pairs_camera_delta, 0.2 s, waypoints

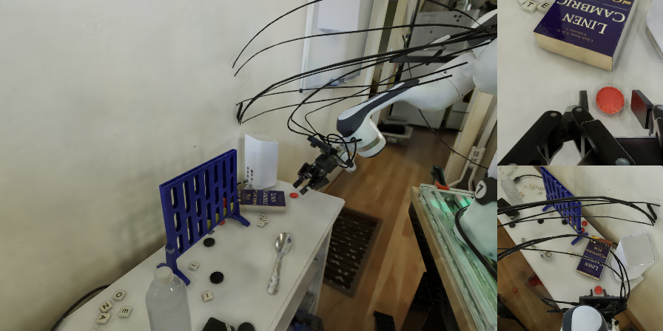R 189 85 950, -71 70 5, -33 -40 85, 49. Camera 503, 1 -91 -42

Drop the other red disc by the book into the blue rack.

position x=-8 y=-5 z=+1 rotation rx=-1.2 ry=-0.5 rz=+1.6 grip=+1
